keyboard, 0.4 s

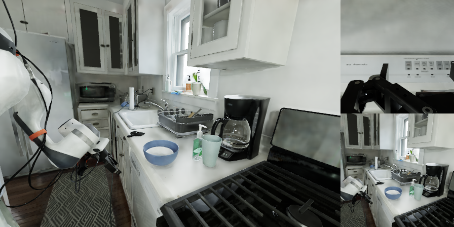R -262 464 674, 52 80 30, -50 0 87, 88. Camera 365, 1 21 98, 100 -4 0

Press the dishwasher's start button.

esc
